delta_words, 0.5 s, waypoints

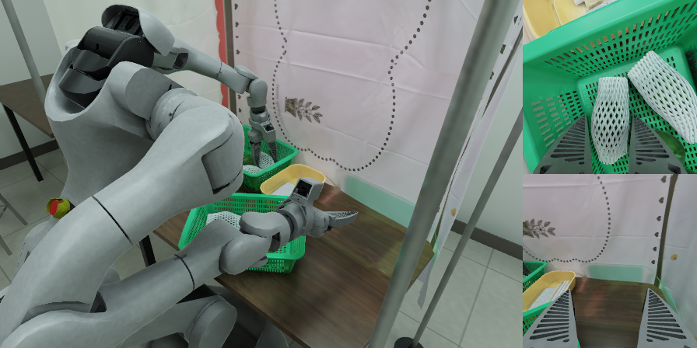R 184 561 676, 59 37 72, 77 1 -64, 119. L 18 746 1184, 12 99 6, -89 14 -44, 73. Camera 782, 0 56 83, 100 0 0

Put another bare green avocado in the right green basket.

L left 5 up 51 cw 1 close 1
